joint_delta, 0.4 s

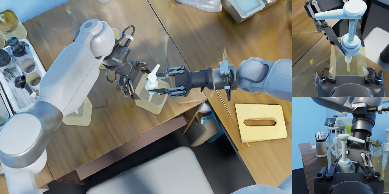R joints 8 18 -88 94 68 36 -32, 437 -138 198, 37 91 -21, 93 -37 -1, 39. L joints -15 -90 73 -44 -26 -14 74, 455 -130 114, -41 -35 -84, -64 77 0, 80. Camera 149 9 1216, 25 -11 -96, -42 -91 0

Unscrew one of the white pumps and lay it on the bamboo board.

R482593575325567499224483 L496499510501495500496485
